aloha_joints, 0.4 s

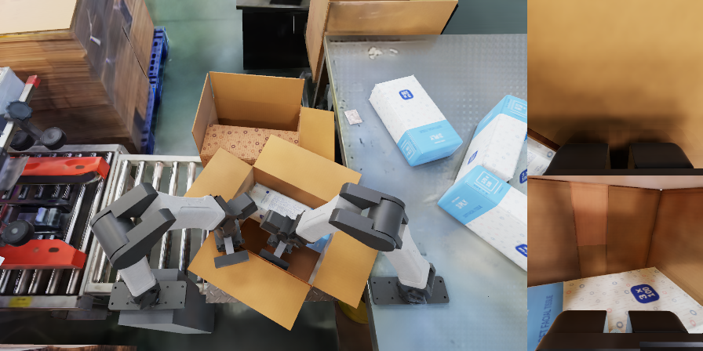R joints 64 127 57 -2 11 -89, 238 -34 214, 30 18 -94, 43 85 30, 0. L joints -52 102 45 -30 -2 116, 212 151 277, 6 -1 -100, -21 98 -2, 0. Camera -122 46 1212, 48 -1 -88, -2 -100 0
[-0.912, 1.784, 0.780, -0.524, -0.035, 2.017, 0.00, 1.116, 2.224, 0.994, -0.035, 0.184, -1.557, 0.00]

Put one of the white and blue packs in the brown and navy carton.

[-0.912, 1.806, 0.755, -0.578, -0.013, 2.012, 0.00, 1.089, 2.395, 1.045, 0.107, 0.299, -1.513, 0.00]
